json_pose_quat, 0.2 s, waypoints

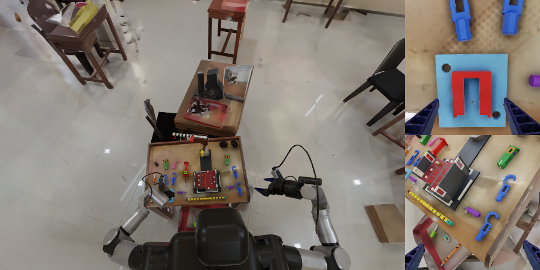R 341 -313 227, 41 66 -63, 57 -72 -39, 103. L 344 276 35, 27 1 -96, 5 -100 0, 71. Camera 51 19 1338, 50 -1 -87, -4 -100 -2
{"right": {"position": [0.341, -0.313, 0.227], "rotation": [0.299, -0.876, -0.220, -0.308], "gripper": 0.103}, "left": {"position": [0.344, 0.276, 0.035], "rotation": [0.001, -0.990, -0.027, -0.137], "gripper": 0.071}}

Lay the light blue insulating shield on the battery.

{"right": {"rotation": [0.298, -0.876, -0.220, -0.308]}, "left": {"position": [0.346, 0.276, 0.028], "rotation": [0.001, -0.990, -0.026, -0.136], "gripper": 0.070}}
